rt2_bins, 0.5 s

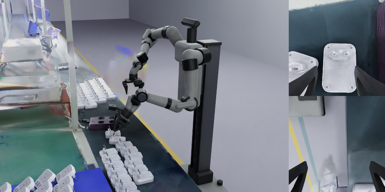R 309 -188 126, 2 -1 -100, 100 -2 2, 89. L 534 160 54, 63 -12 -77, -18 -98 0, 53. Camera 921 1695 819, -32 -88 -34, -94 35 0

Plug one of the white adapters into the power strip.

0 126 128 127 128 128 128 2 143 125 111 128 129 129 216
